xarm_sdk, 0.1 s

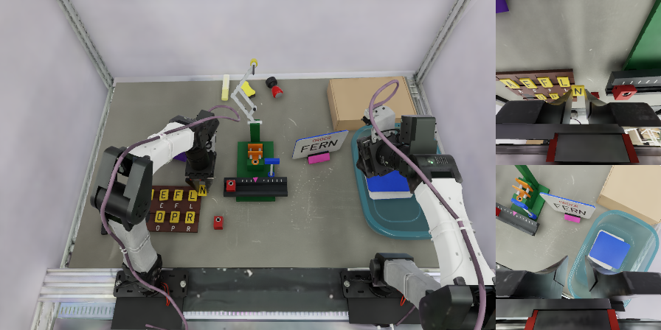R 272 -265 200, 64 31 -70, 44 -90 0, 39. L 272 180 51, 0 -1 -100, -6 -100 1, 26. Camera -167 8 959, 49 4 -87, 1 -100 -4
right.set_servo_cartesian([271.8, -265.1, 199.8, -180.0, -45.2, 25.9])
right.set_gripper_position(364)
left.set_servo_cartesian([271.8, 180.0, 51.4, 179.7, 0.2, -3.5])
left.set_gripper_position(238)

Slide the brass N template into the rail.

right.set_servo_cartesian([271.9, -265.1, 199.8, -180.0, -45.2, 25.9])
right.set_gripper_position(370)
left.set_servo_cartesian([279.0, 150.8, 54.0, 179.3, -0.5, 0.0])
left.set_gripper_position(135)
